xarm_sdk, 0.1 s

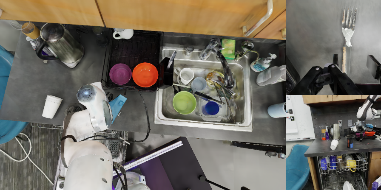R 431 -68 187, -2 -1 -100, -58 81 0, 52. Camera 230 -193 1123, 19 -8 -98, -42 -91 0
arm.set_servo_cartesian([430.7, -68.1, 186.8, -180.0, -1.2, -144.4])
arm.set_gripper_position(505)

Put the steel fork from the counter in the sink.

arm.set_servo_cartesian([437.7, -71.4, 187.4, -179.9, -0.2, -144.1])
arm.set_gripper_position(508)
